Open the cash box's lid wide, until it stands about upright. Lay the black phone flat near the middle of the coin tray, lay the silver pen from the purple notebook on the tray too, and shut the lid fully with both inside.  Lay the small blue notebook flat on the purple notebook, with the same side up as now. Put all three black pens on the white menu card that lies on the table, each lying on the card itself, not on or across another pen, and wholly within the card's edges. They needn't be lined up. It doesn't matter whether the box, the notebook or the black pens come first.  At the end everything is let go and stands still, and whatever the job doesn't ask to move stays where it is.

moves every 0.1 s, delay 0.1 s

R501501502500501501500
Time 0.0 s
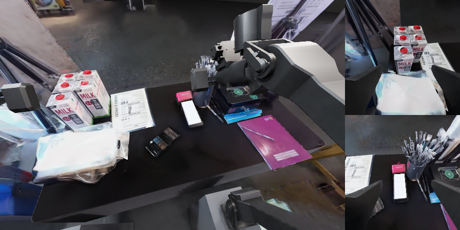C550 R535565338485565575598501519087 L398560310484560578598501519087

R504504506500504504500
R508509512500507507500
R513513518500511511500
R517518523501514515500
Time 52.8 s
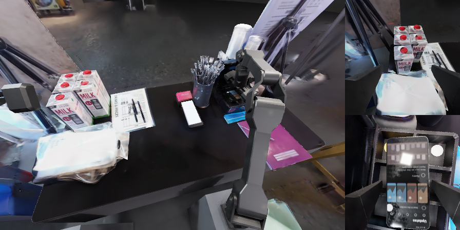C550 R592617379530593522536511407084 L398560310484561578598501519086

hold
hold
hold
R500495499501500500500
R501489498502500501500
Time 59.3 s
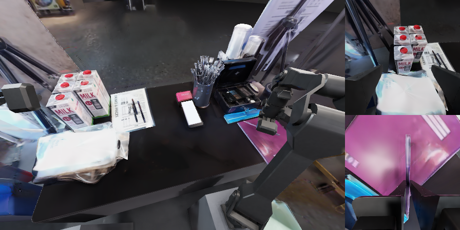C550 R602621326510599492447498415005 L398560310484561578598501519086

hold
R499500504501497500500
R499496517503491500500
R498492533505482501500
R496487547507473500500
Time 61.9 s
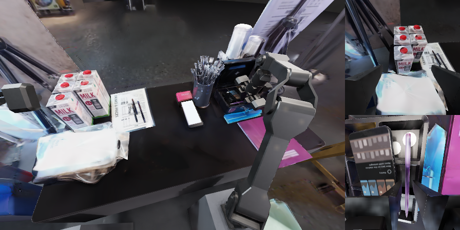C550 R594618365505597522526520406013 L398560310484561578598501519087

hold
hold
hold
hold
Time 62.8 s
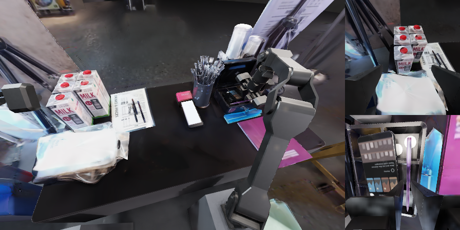C550 R594613366505597522526520406012 L398560310484561578598501519087

R500488500500500500521
R500485500500500500510
R500489501
R500496501
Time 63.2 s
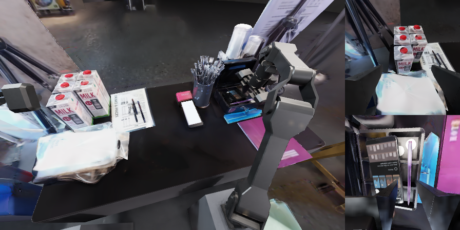C550 R595608366505597522526520406033 L398560310484561578598501519087

hold
hold
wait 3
R500499502
R500498505503501500500
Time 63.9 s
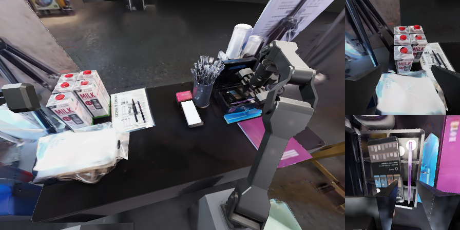C550 R595608366505597522526520406033 L398560310484561578598501519087

R498495512508502500500
R496492518512503501500
R495489523515503501500
R495485525517504502500
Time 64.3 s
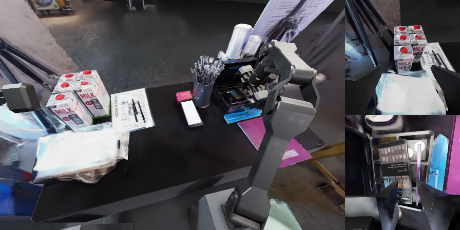C550 R594606371506594533523531408033 L398560310484561578598501519087

R494482526519504503500
R491478527521503503500
R489475526522503503500
R488472524522502504500
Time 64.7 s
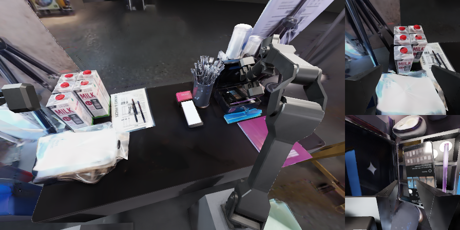C550 R591600382506582556517555418033 L398560310484561578598501519087

R488470521521501505500
R487470517520500505500
R487471513519500505500
R487472509518499505500
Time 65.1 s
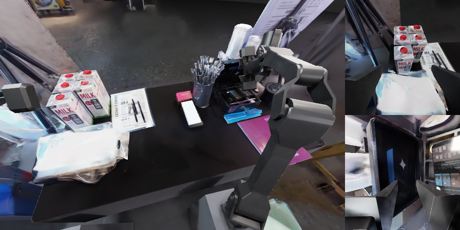C550 R587590390503566575513574434033 L398560310484561578598501519087

R488474506516499504500
R490478504513499503500
R492483503509499503500
R495490501505499502500
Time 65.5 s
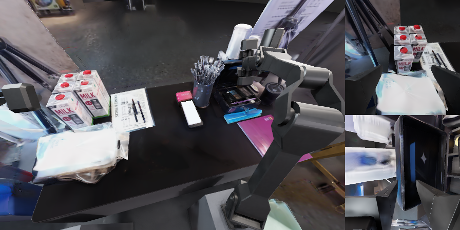C550 R582579394499546589508588454033 L398560310484561578598501519087

R498496500
hold
hold
hold
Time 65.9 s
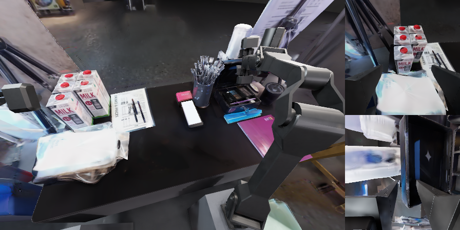C550 R581577394498544590507590456033 L398560310484561578598501519087

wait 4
R498503505
R495505510
R494508512500499500500
R496508510
R497510507500499500490
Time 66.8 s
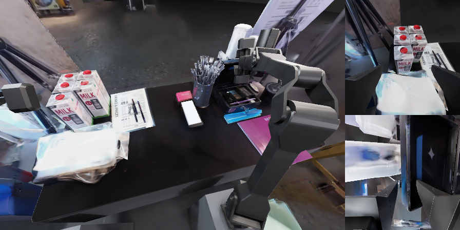C550 R579579398497544590508590457033 L398560310484561578598501519087

R497513506500499500490
R499511503
R500506495
R503502488499500501495
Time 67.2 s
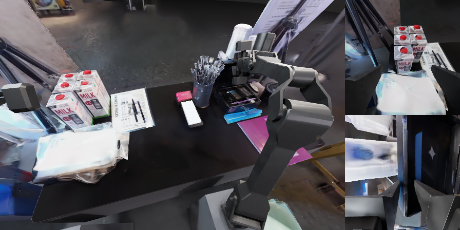C550 R579582399497543590508590458024 L398560310484561578598501519087

R504502486
R502503490
R502504490
R503505487
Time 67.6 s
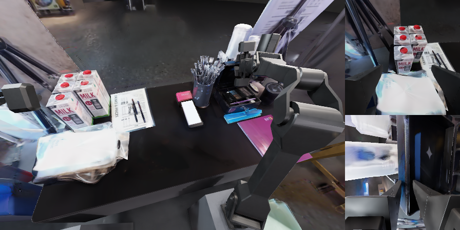C550 R580581395496543590507590458020 L398560310484561578598501519087

R503506485
R503505490
R502506490
R504507487
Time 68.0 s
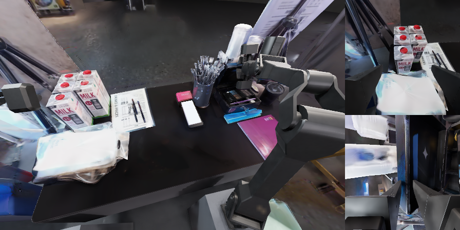C550 R581581390496542590507590458020 L398560310484561578598501519087

R503506486
R503506490
R502506490
R504507487
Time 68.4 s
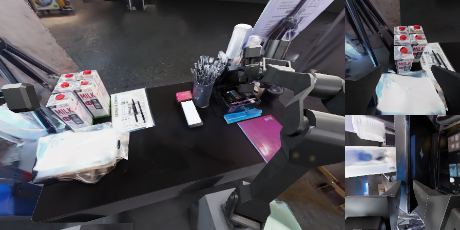C550 R582582385496543590507590458020 L398560310484561578598501519087

R503508486
R502506491
R502506492
R503507490
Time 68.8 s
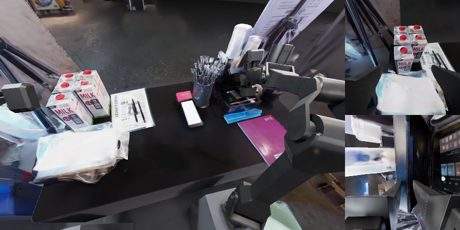C550 R583584381496543590507590458020 L398560310484561578598501519087

R503507487500501499522
R504506486500502499522
R504505487500502499511
R504506489500501499508
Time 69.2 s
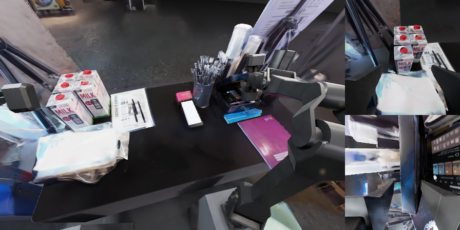C550 R584586376497543590507590457044 L398560310484561578598501519087

R503509490500501499511
R502511490500502499505
R502512490
R502508492
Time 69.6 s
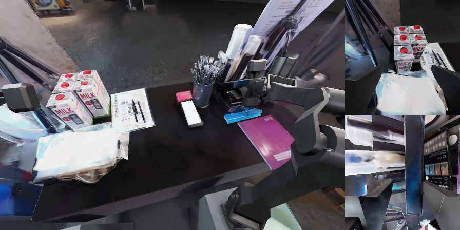C550 R585590372500543590508590457052 L398560310484561578598501519087

R502509494501501500505
R501511494501502499505
R502513492
R502513492
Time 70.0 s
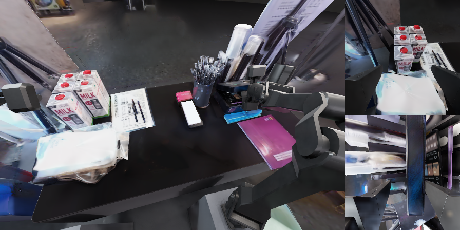C550 R586594369502542591508590458058 L398560310484561578598501519087

R501510494500501500500
R501510495
R502512495500502499500
R502514494
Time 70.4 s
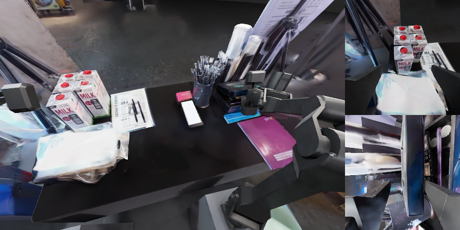C550 R586598366503542591507590458058 L398560310484561578598501519087

R501514495
R501514495500501500500
R501513496500502499500
R501514496
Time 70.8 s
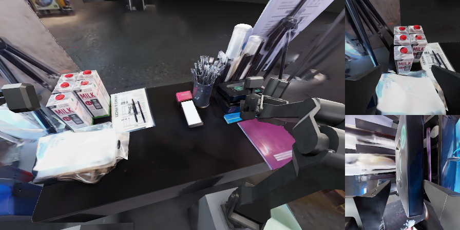C550 R587603364505542590507590457058 L398560310484561578598501519087

R501510497
R501508497
R501508497
R501509497
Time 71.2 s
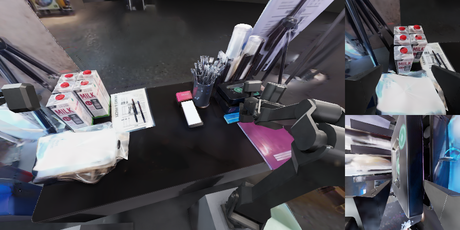C550 R587607363506542590507590457058 L398560310484561578598501519087

R501507495
R501504494
R502504494
R501503495
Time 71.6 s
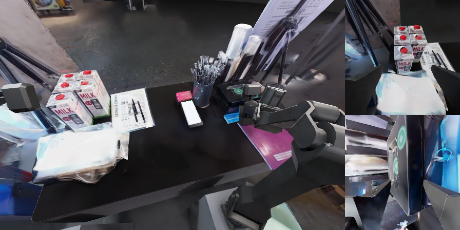C550 R587610361506543590507590457058 L398560310484561578598501519087

R501498492
R502494489498500499500
R502491488497500499500
R502493490
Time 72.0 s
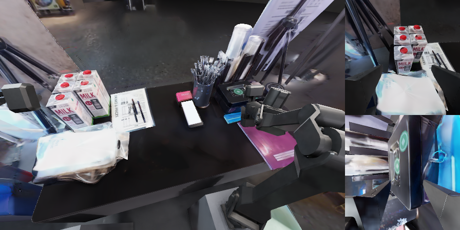C550 R588609358507543590507590457058 L398560310484561578598501519087

R501496495
hold
hold
hold
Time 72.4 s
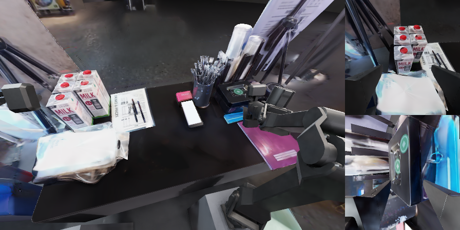C550 R589607356507545589508589455058 L398560310484561578598501519087

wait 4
R497503497494502500500
R494506493489503501500
R493507491486504500500
R493507491485504500500
R493506493488502500500
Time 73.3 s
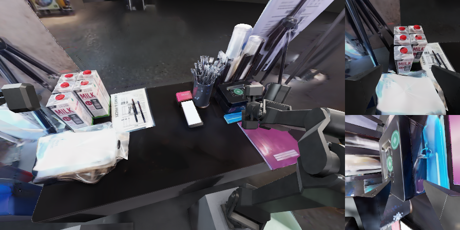C550 R586609353509558581505581442058 L398560310484561578598501519087

R493506494487502499500
R492508493485502498500
R493506494488502498500
R494507494487501497500
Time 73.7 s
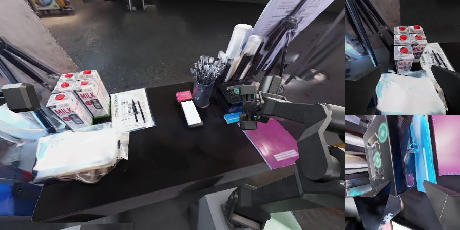C550 R583612349513572568505568427058 L398560310484561578598501519087

R492507495486500497500
R493505496489500496500
R494507496489500497500
R494507497488499496500
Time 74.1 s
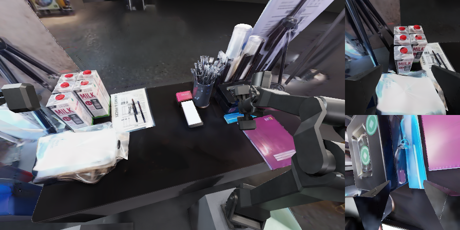C550 R580614347516581556508556417058 L398560310484561578598501519087

R493507497488499495500
R496504498493500497500
R496503499494499498500
R496504499492499497500
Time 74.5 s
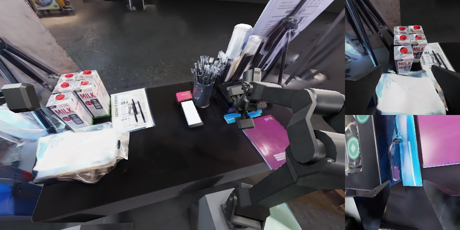C550 R578617346519587544512543410058 L398560310484561578598501519087

R495505499491499496500
R496504499492499496500
R497503499495499498500
R497503500496499498500
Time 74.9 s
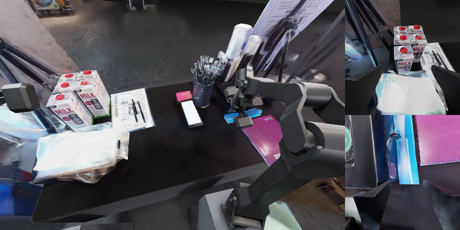C550 R576618345522591535515532406058 L398560310484561578598501519087

R497503500495499497500
R497503499494499496500
R497503499495499497500
R497503500495499497500
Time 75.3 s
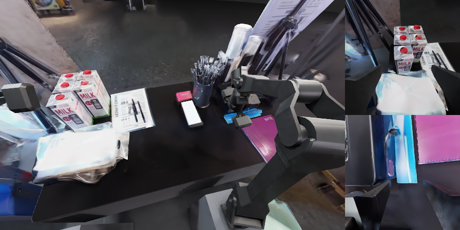C550 R575620345525592529518525405058 L398560310484561578598501519087

R497502501495499497500
R497503500496499498500
R497503500496498498500
R497503500496498497500
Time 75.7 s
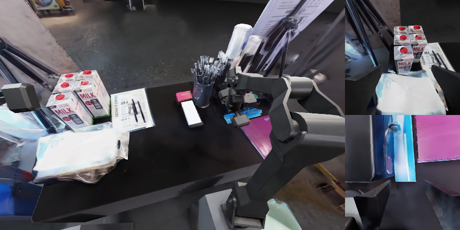C550 R574621345528593523520518404058 L398560310484561578598501519087

R497502501495498496500
R497503500495499497500
R497502500496499497500
hold
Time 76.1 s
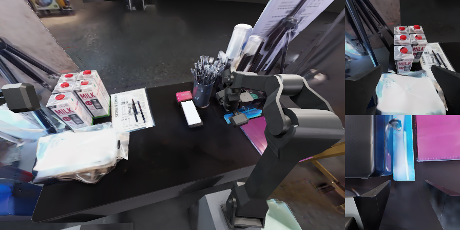C550 R573622344531593518523510403058 L398560310484561578598501519087

hold
hold
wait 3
R502504502
R502507503499499500500
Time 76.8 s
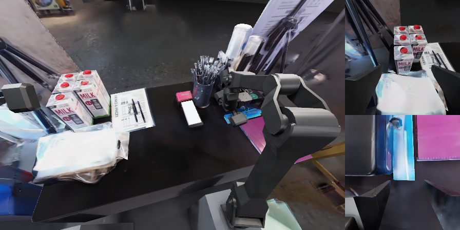C550 R572622345532593517524509403058 L398560310484561578598501519087

R503509503
R503508502498499500500
R502507502
R502506502499499500500
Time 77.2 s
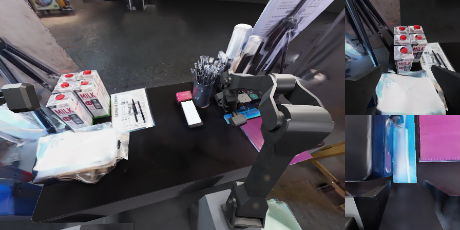C550 R573625346532593515525507403058 L398560310484561578598501519087

R501506502
R501505502499499499500
R501504500
R501503500
